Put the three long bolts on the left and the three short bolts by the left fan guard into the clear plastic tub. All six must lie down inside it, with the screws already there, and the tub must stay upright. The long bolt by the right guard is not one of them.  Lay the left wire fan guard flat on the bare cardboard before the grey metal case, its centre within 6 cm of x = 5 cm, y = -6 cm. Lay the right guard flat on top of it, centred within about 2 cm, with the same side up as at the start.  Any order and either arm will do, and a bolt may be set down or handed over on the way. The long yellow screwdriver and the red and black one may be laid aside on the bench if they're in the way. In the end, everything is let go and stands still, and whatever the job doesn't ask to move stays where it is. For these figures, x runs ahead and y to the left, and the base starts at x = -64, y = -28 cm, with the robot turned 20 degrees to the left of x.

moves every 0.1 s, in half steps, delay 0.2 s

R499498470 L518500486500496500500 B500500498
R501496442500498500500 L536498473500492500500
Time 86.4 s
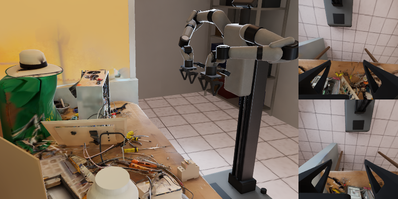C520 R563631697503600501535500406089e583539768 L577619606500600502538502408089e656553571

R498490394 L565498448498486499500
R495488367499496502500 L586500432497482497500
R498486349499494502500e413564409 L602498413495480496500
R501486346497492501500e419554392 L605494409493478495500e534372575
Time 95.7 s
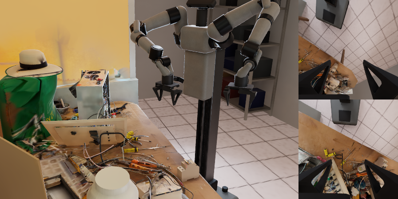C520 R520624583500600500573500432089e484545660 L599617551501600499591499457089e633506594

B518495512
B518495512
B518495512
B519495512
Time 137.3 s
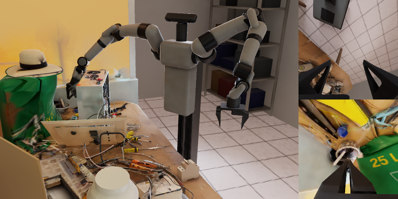C520 R365657681456589489489483402006e451556690 L589637541500600500597500474089e617525587

R499522488
R504506489
R496496491
R498498494
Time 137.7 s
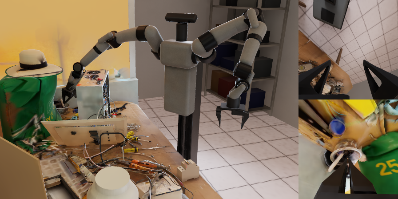C520 R364661680458590490489484402006e448562685 L589637541500600500597500474089e617525587

R502502496
hold
hold
hold
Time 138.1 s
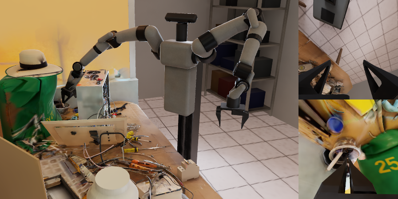C520 R363661679457590489488483402006e447564683 L589637541500600500597500474089e617525587

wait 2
R486522498
R472542499
R469558496
R481570494
R494550495499498496514
R510534500499500496512
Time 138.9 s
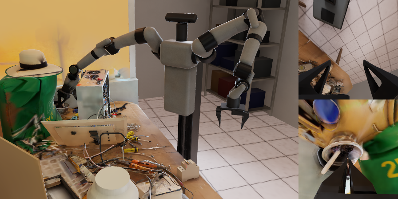C520 R355666679456589489489482402006e445572677 L589637541500600500597500474089e617525587

R511518504503498498510
R498502501
hold
hold
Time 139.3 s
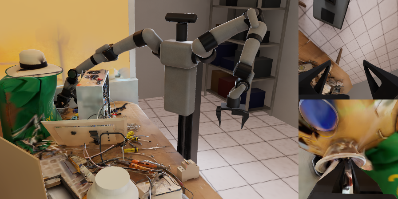C520 R357671678459590489489483402016e444578673 L590637541500600500597500474089e617525587

R504478502
R508452501
R532426499e523388568
R557416502496502505500e541362597
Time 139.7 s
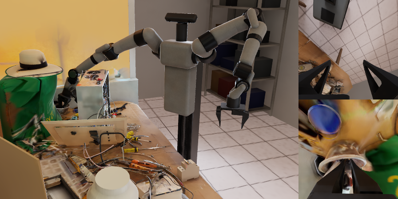C520 R360669679460591489490484402016e446572676 L590637541500600500597500474089e617525587

R605440523502496493500
R621458534509490488500
R624474529511484484500
R631486522513480480500
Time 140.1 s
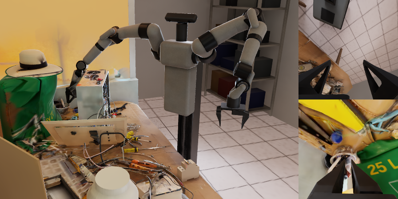C520 R379658679465593488494485401016e454553690 L590637541500600500597500474089e617525587

R633490520513476478500
R637492522513476478500
R635494516512478479500
R636496511512480479500
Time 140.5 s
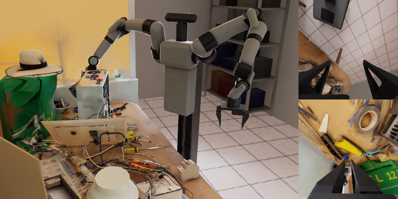C520 R406657682481598492509493401016e465542702 L590637541500600500597500474089e617525587

R635500494510484483500
R633502480508486487500
R627506460506490491500
R618506447505494496500
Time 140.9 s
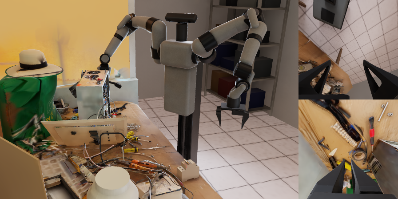C520 R438657680496600497522498402016e477539711 L590637541500600500597500474089e617525587

R605508424502494499500
R597508410
R582506393500492500500
R580508383500488497500
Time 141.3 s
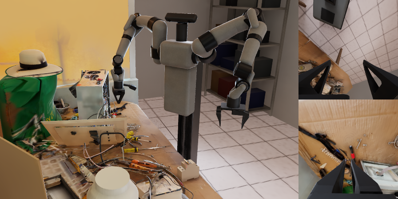C520 R458658664496600498526499403016e478539711 L590637541500600500597500474089e617525587

R565508376502486496500
R560506373504484495500
R550502363500482497500
R551504364502482496500
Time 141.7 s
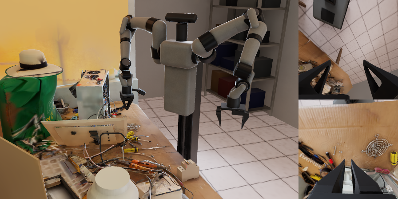C520 R468659642497600499532500405016e467542701 L590637541500600500597500474089e617525587

R553506368502482496500
R552506366502482496500
R553508370502482496500
R554508369502482499500
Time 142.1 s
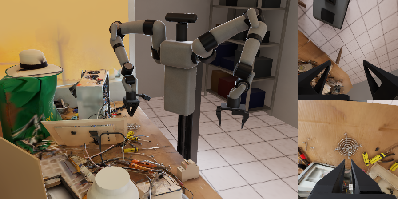C520 R477658611499600498544499410016e451552677 L590637541500600500597500474089e617525587

R558510371502480499500
R560510370500480500500
R560510370500480500506
R567510372500478500506
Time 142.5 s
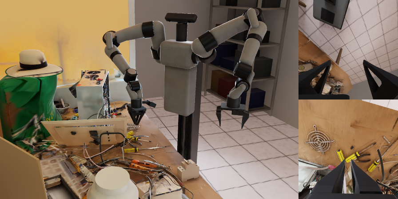C520 R485659585497600498554499416017e448563654 L590637541500600500597500474089e617525587

R565514374498478501507
R563518378498478501500
R536538398500484500500
R511556414500490500500
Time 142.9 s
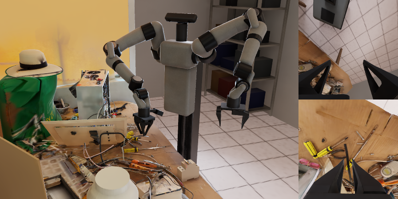C520 R495662560497600496565499424024e453574634 L590637541500600500597500474089e617525587

R490566447
R485562466
R497534482
R504510492
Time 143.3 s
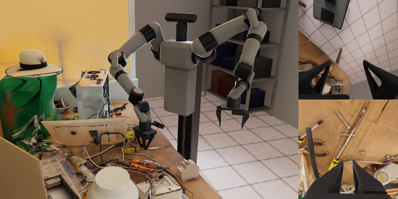C520 R492673550496600497566501425024e458580625 L590637541500600500597500474089e617525587

R508500497
R505498496
R505498496
R505498496
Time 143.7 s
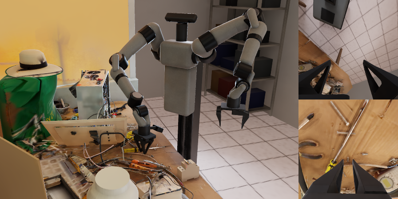C520 R492675550496600497566500425024e460583624 L590637541500600500597500474089e617525587

R503500498
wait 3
R498502501498514501500
R496502501498528501500
R495506506502524499500
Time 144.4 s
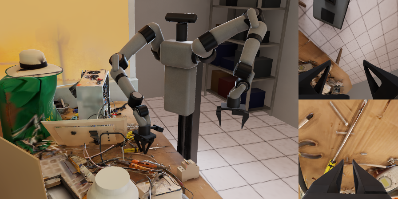C520 R493674548496600495565499424024e460583624 L590637541500600500597500474089e617525587

R491514514504512499500
R491516512503506500500
R494514509
R496516508
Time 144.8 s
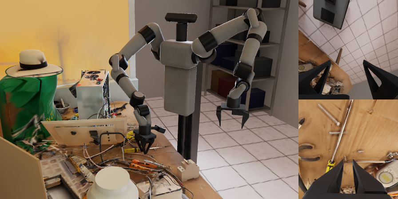C520 R493674548496600495557498418024e459584624 L590637541500600500597500474089e617525587

R493514508
R493514508
R492516506
R495514506
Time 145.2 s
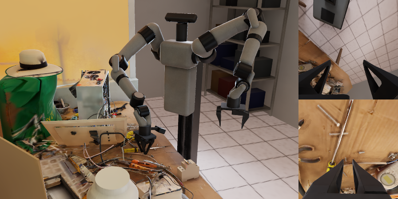C520 R493675549497600495556498417024e459584625 L590637541500600500597500474089e617525587

R498514507
R499514506
R498514507
R496514508
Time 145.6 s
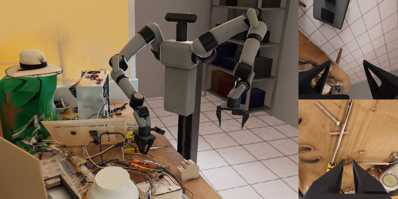C520 R492676548496600495556498417024e459585625 L590637541500600500597500474089e617525587

R498516507
R498514507
R498516507
R498516507
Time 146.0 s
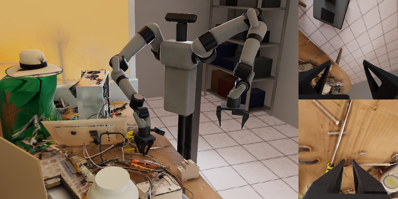C520 R492677548496600495556498417024e460585624 L590637541500600500597500474089e617525587

R500500500500500500500
hold
hold
R500504503
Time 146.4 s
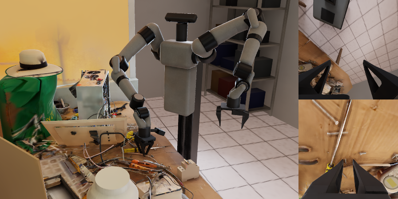C520 R492677548496600495556498417025e460585624 L590637541500600500597500474089e617525587

R500506503500500500475
R498506501500500500475
R498504504501500502488
R498504504501500502495
R498504504503500500495
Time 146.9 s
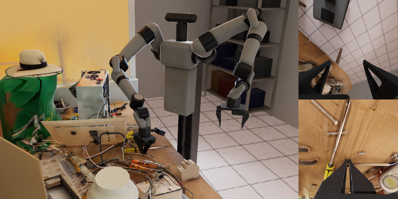C520 R492677548497600495556498417006e460585624 L590637541500600500597500474089e617525587

R498504504503500500495
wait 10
R499476506
R499448508
R515422536500502500495
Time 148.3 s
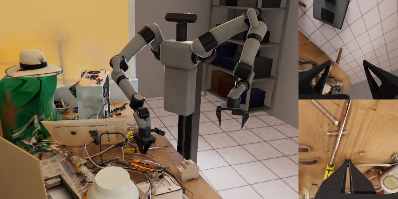C520 R493676549497600497556499417006e459583625 L590637541500600500597500474089e617525587

R524414565
R501444604502508499495
R460474620500514497495
R432494629502520499495
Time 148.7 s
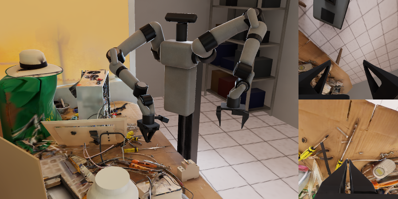C520 R499661562498600497556499417006e453574634 L590637541500600500597500474089e617525587

R433492627502520499495
R444488622499516498495
R441488622497516500495
R441492624497516500495
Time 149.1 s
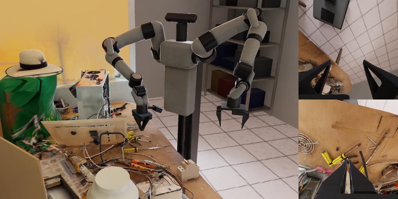C520 R488661588500600501547500412006e448563655 L590637541500600500597500475089e617525587

R444490622496516501495
R449492623497514502495
R453492625495512504495
R454492622495512504495
